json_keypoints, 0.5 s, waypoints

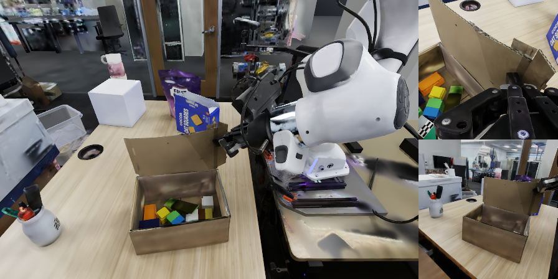R 345 178 219, 68 -48 -56, -56 -83 4, 0. Camera 370 591 537, 0 -80 -60, -100 0 0
{"arm": {"points": [263.3, 235.7, 285.4, 350.2, 186.3, 218.3, 339.1, 169.7, 219.0]}}

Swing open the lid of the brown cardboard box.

{"arm": {"points": [258.7, 188.2, 284.4, 347.1, 143.9, 215.7, 336.4, 127.0, 215.7]}}
